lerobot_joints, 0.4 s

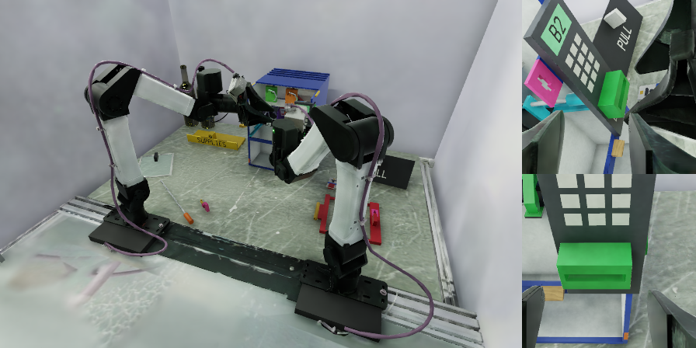R joints 48 95 37 59 49 0, 367 -86 187, 100 -2 2, -2 -100 -3, 61. L joints -25 92 55 36 56 27, 352 8 270, 18 -98 2, -88 -16 -45, 38. Camera -447 -266 627, 77 29 -58, 35 -94 0
{"right_j1.pos": 48.4, "right_j2.pos": 94.9, "right_j3.pos": 36.8, "right_j4.pos": 59.4, "right_j5.pos": 49.1, "right_j6.pos": 0.3, "right_grip.pos": 71, "left_j1.pos": -24.6, "left_j2.pos": 91.6, "left_j3.pos": 55.4, "left_j4.pos": 36.1, "left_j5.pos": 56.2, "left_j6.pos": 27.1, "left_grip.pos": 44}

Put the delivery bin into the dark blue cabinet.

{"right_j1.pos": 49.2, "right_j2.pos": 81.1, "right_j3.pos": 30.0, "right_j4.pos": 42.5, "right_j5.pos": 49.9, "right_j6.pos": 6.9, "right_grip.pos": 70, "left_j1.pos": -23.3, "left_j2.pos": 77.4, "left_j3.pos": 51.6, "left_j4.pos": -0.1, "left_j5.pos": 55.2, "left_j6.pos": 50.5, "left_grip.pos": 44}
